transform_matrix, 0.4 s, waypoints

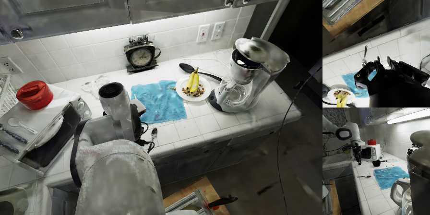R 379 -41 102, 3 -2 -100, 52 85 0, 29. Camera 20 -25 817, 51 -24 -83, -46 -89 -2
matrix: -0.854 0.519 0.030 0.379 0.519 0.855 -0.016 -0.041 -0.034 0.002 -0.999 0.102; gripper: 0.029

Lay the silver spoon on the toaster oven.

matrix: -0.750 0.660 0.052 0.353 0.658 0.751 -0.046 -0.128 -0.069 0.000 -0.998 0.051
